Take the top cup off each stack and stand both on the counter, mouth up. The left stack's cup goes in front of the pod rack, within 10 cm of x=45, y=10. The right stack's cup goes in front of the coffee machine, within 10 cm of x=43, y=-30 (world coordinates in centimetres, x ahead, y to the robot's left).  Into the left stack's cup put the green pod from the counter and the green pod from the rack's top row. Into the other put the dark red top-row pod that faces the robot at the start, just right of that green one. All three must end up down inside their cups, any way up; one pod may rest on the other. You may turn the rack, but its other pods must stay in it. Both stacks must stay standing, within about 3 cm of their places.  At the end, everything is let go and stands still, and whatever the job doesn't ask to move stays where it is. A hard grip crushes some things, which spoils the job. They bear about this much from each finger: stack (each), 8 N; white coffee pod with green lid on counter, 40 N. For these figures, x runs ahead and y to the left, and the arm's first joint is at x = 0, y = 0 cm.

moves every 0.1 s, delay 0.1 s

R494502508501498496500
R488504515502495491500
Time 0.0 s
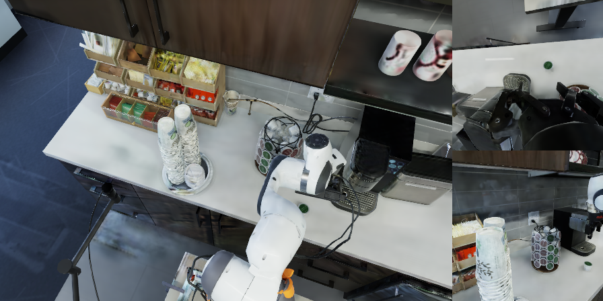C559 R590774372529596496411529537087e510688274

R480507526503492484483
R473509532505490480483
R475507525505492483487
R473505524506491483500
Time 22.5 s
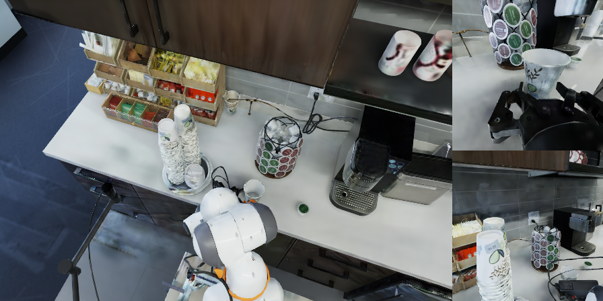C559 R529822390578532554557501418086e504693307

R462462472
R468450476506501503500
R478443481512501505500
R497439486515506509480
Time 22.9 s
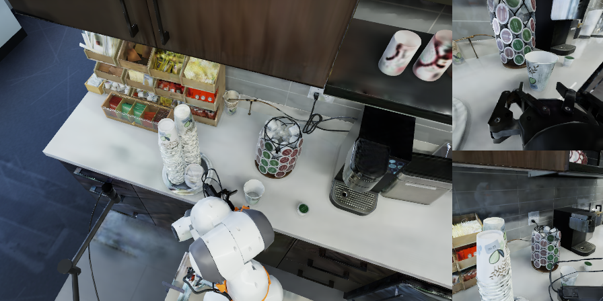C559 R518813384577531555556507418086e503691297

R511439488517510513480
R527451490511513516483
R537464492504513518494
R539477493499511516500
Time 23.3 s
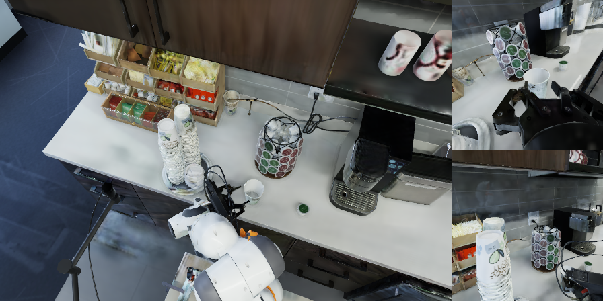C559 R522798382579533551545525414065e508688279

R543487493493508515500
R544495493489506513500
R547499492487504513500
R536500494489502510500
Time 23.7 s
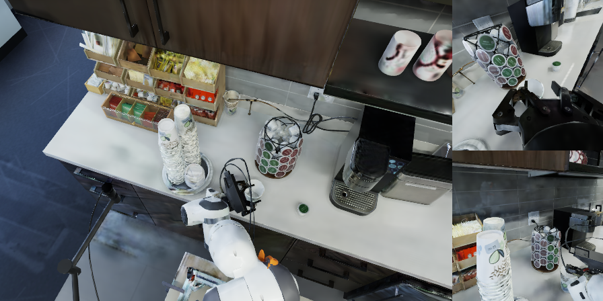C559 R536795381578547542534524409065e513688268

R535502493489500509500
R536505493489497509500
R542507492488496509500
R537505494490496507500
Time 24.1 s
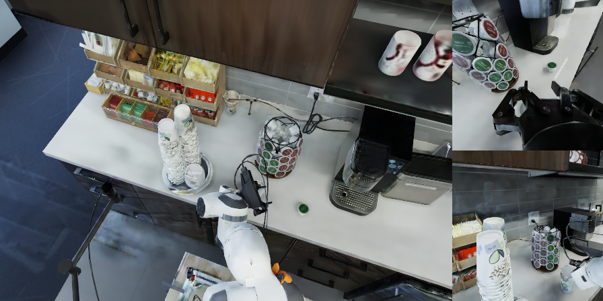C559 R547798379574558535531517407065e516689263

R538505493490495506500
R538507493490493506500
R543510491490492507500
R537507492492492506500
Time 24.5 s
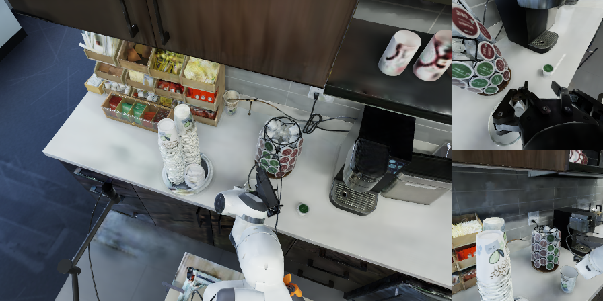C559 R558801377568566532534510406065e518690261

R537509491492491506500
R536511491492490506500
R536512491492489506500
R535512492492490506500
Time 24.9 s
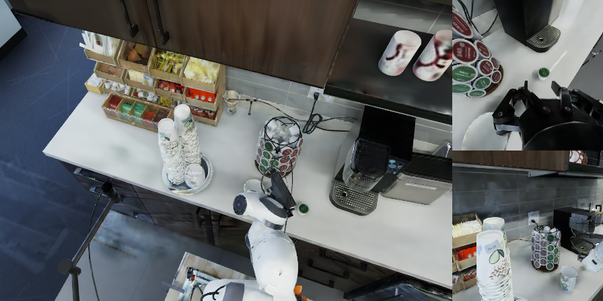C559 R569805374561572531540506409065e519690260

R525508497494493504500
R522507501495492503500
R519507505495492503500
R520508505495491503500
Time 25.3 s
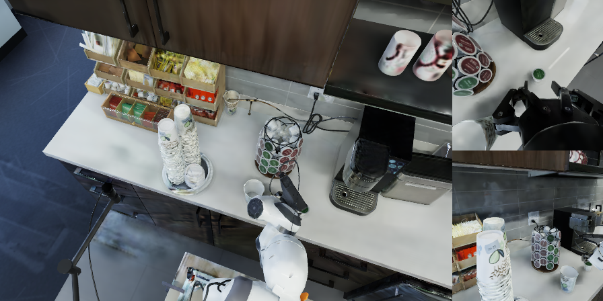C559 R574809371556577531545503411065e521690262

R520507505496492503500
R519505505497493502500
R518504505497493502500
R517503506497494502500
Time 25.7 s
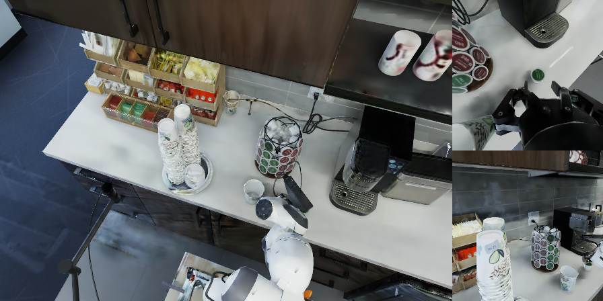C559 R577812371551580531550502413065e522689265

R517503505497494502500
R516503505497494502500
R514501505498495501500
R512499505499497501500
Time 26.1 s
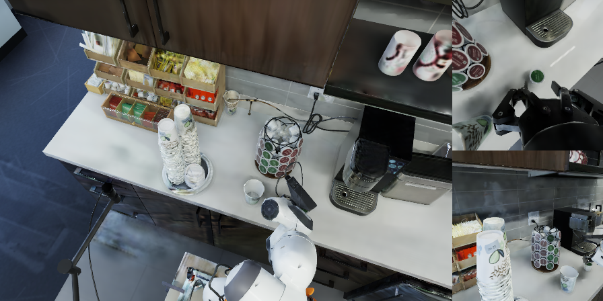C559 R579814370549582531553500415065e523689268

R510497506
R509497506
R508496505
R508496505
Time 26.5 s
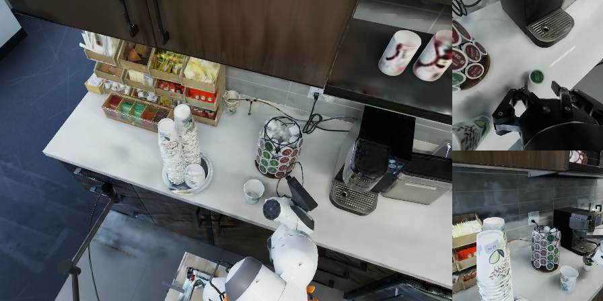C559 R580814371548582531554500416065e523689269

R507497504
R505498503
R502500502
hold
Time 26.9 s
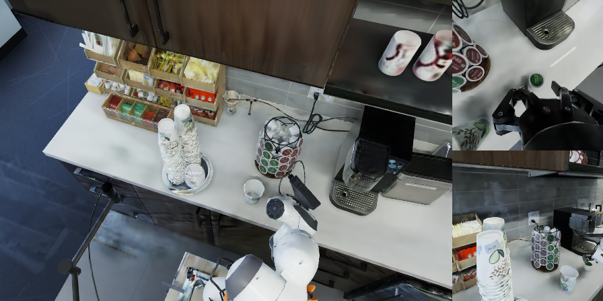C559 R582813372548582532555500416065e523689270

hold
hold
hold
hold
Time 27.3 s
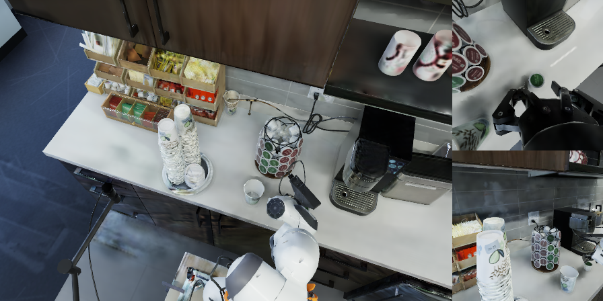C559 R581813372547582532555500417065e523689271

hold
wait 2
R503506502
R505511504
R507514506
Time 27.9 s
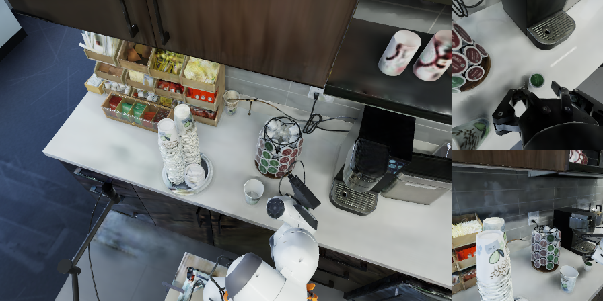C559 R582814372547582531555500417065e523688273

R508515507
R509514507
R509513507
R509512506
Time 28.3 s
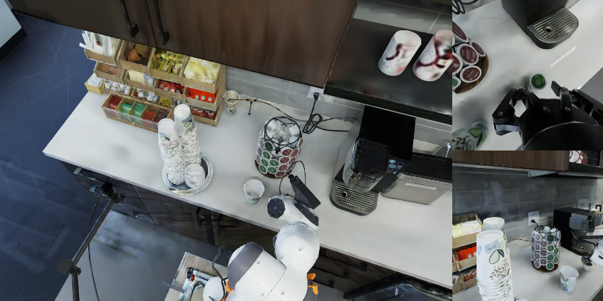C559 R583817374548582531555500416065e524688278

R509511505
R508510505
R507508504
R505505503
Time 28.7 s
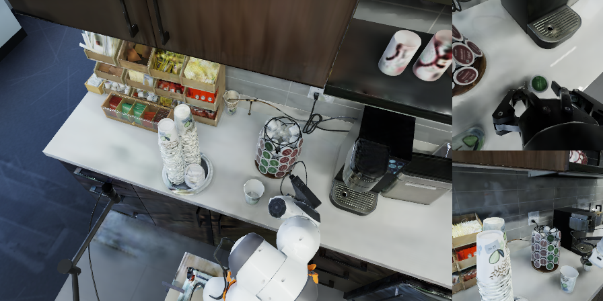C559 R585820375548582531555500416065e525689283

R504503502
R503501502
R502500501
R502500501
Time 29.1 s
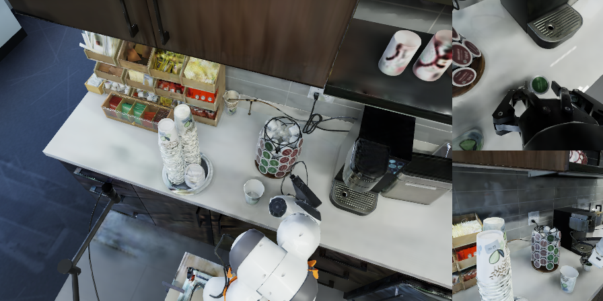C559 R585821375548582531555500416065e526689285

hold
hold
R499501502
R499501502
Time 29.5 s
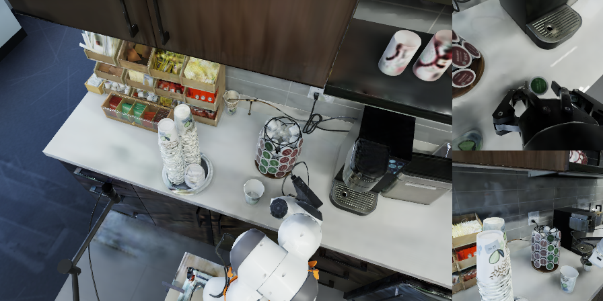C559 R586821375548582531555500416065e526689285

hold
hold
hold
hold
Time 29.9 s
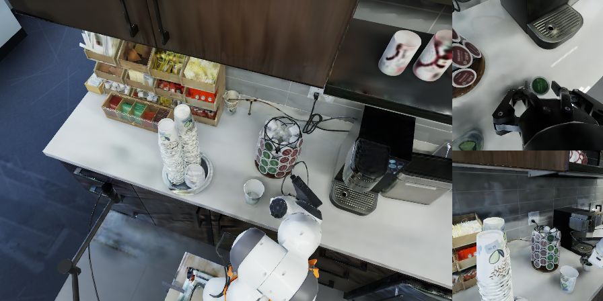C559 R586821375548582532555500416065e526689286

hold
R500499500500500500476
R500499500500500500476
R500499500500500500479
R500499500500500500490
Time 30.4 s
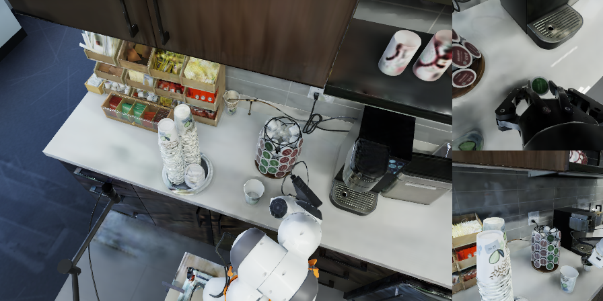C559 R586821375548582532555500416047e526689286

R499500499500500500494
R499500499500500500494
R499500499500500500494
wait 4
R496486497
R492473495
R479459498500501496490
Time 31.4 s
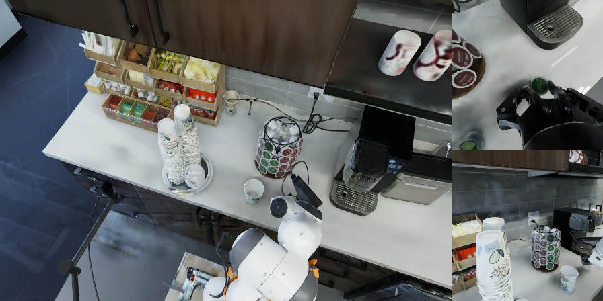C559 R585818376547582532554501416047e525689281

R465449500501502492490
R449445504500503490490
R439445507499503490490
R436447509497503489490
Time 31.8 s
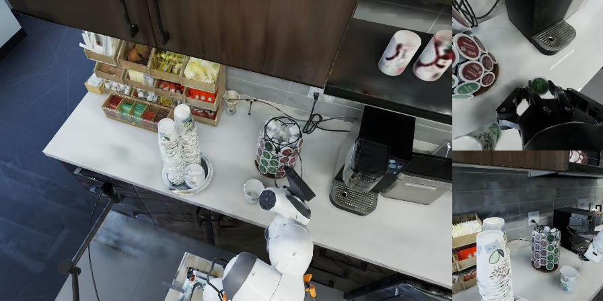C559 R574805381554578532552499415047e521689270

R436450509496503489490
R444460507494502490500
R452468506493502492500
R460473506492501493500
